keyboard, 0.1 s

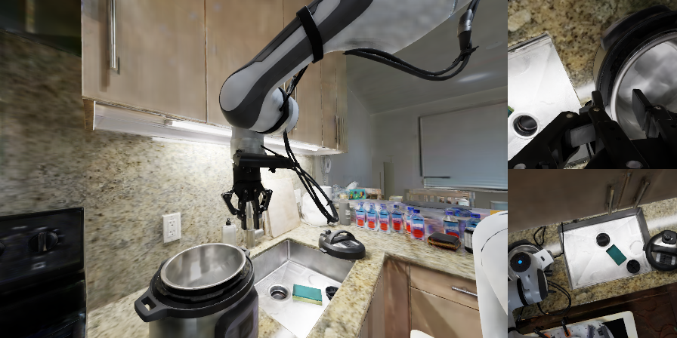R -12 139 417, 3 100 -1, -91 2 -41, 28. Camera 436, 0 -1 100, 100 2 0

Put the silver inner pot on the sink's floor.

> a4 f5 w2 e1
